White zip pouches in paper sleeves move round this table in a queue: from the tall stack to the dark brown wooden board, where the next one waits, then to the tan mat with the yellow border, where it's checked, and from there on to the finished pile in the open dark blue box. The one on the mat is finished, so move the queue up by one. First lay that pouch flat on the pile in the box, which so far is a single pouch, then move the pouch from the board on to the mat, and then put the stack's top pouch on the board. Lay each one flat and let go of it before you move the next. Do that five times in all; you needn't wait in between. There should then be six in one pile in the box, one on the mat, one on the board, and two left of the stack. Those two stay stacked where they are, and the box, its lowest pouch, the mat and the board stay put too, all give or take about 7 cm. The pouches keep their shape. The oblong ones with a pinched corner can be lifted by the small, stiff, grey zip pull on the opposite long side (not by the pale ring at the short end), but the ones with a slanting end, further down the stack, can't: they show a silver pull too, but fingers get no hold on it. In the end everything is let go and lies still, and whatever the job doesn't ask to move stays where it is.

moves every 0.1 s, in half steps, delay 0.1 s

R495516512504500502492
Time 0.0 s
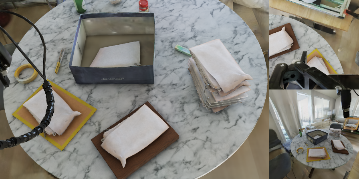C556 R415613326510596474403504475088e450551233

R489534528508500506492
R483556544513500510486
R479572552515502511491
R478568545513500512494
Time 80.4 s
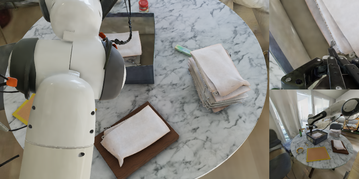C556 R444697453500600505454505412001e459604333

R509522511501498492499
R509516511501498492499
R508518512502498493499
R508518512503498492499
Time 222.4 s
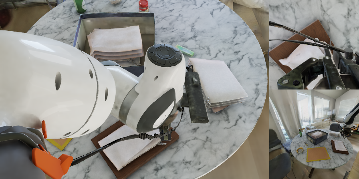C556 R505691338500600500503500400014e453549266

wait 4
R503510492500498500500
R508518485
R513540478500496500500
R513556475499494498500
R512554477
R510556481
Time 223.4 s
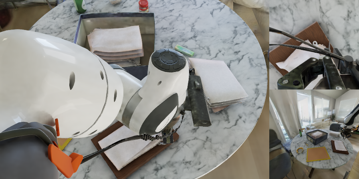C556 R507694337499600500504500400014e456549268

R510550487
R506544489
R505540490
R503534492
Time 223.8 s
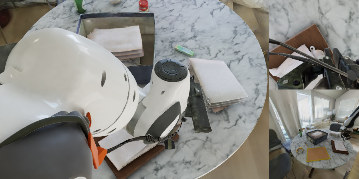C556 R507701336499600500506500400014e462550272

R503526492
R503522492
R505522493
R505520493
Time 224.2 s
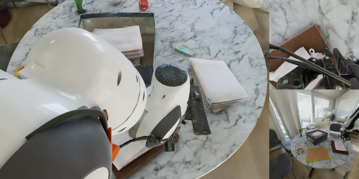C556 R507704335499600500507500400014e465551274

R505520493
R505522493
R505518493
R503512495
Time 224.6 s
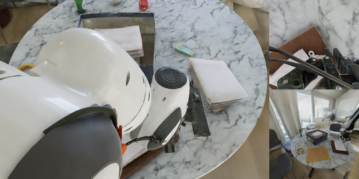C556 R507706335499600499507500400014e467552275

R503508495
R503506495
R505504496
R505504496
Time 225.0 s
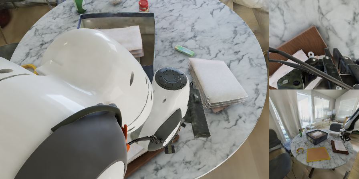C556 R507707335499600499506500400014e468552275

R502504496
R499504496
R496504495
R495502497
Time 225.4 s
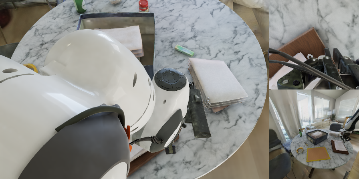C556 R508708335500600499506499400014e468552276

R496500498
hold
hold
hold
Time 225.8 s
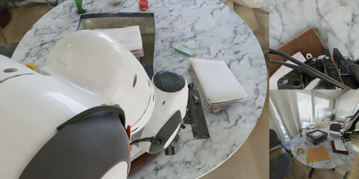C556 R508708334500600499506499400014e468552276

hold
hold
R500498500500500500486
R500498500500500500486
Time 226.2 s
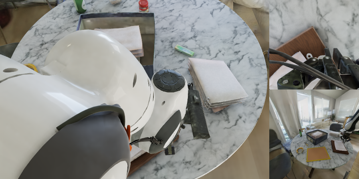C556 R508708334500600499506499400012e468552276

R500498500500500500489
hold
hold
hold
